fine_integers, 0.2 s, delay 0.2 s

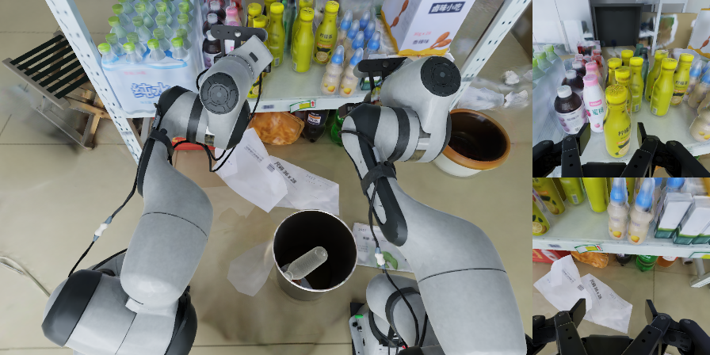R 445 -196 504, 54 11 -83, 21 -98 0, 80. L 546 117 577, 89 -2 -45, -2 -100 1, 66. Camera -173 11 1138, 52 3 -85, 9 -100 2
44484,-19599,50385,-29355,-3103,-8893,8007,54638,11707,57706,26651,-246,16332,6566

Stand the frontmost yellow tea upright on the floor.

47429,-23058,51975,-30085,568,-9431,7973,54502,11871,57609,26677,-202,16378,6633
